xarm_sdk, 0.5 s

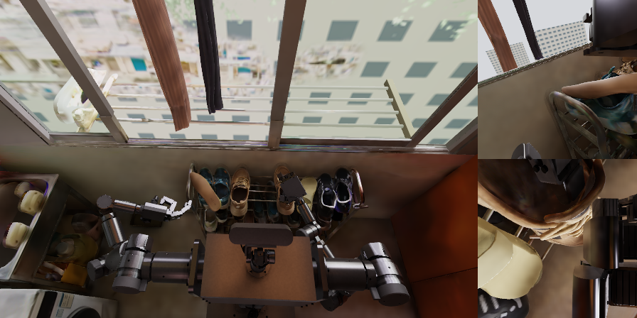R 492 -170 126, 44 0 -90, -90 4 -44, 0, tips -59 -77 127, -62 -101 125, -33 -84 68, -5 -90 65. L 364 428 184, 92 2 -38, 3 -100 3, 129, tips -62 47 147, -95 192 126, -73 218 119, -11 105 32. Camera -141 36 1354, 54 4 -84, 4 -100 -2
right.set_servo_cartesian([491.8, -170.3, 125.6, -153.7, 1.2, -92.0])
right.set_gripper_position(0)
right.move_thumb(-58.9, -76.7, 126.9)
right.move_index(-62.4, -100.9, 125.4)
right.move_middle(-33.3, -84.0, 67.7)
right.move_ring(-5.4, -90.1, 64.6)
left.set_servo_cartesian([364.0, 427.8, 183.8, 176.1, -67.5, 5.1])
left.set_gripper_position(850)
left.move_thumb(-61.7, 47.0, 146.7)
left.move_index(-94.7, 191.9, 126.2)
left.move_middle(-73.4, 218.4, 119.4)
left.move_ring(-11.0, 104.7, 32.2)

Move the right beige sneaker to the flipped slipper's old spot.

right.set_servo_cartesian([491.8, -169.5, 111.8, -152.8, -0.1, -94.0])
right.set_gripper_position(290)
right.move_thumb(-58.9, -66.9, 136.0)
right.move_index(-66.5, -110.0, 132.5)
right.move_middle(-42.9, -128.0, 131.5)
right.move_ring(-5.5, -89.9, 63.8)
left.set_servo_cartesian([364.0, 427.8, 183.8, 176.1, -67.5, 5.2])
left.move_middle(-73.6, 218.7, 119.3)
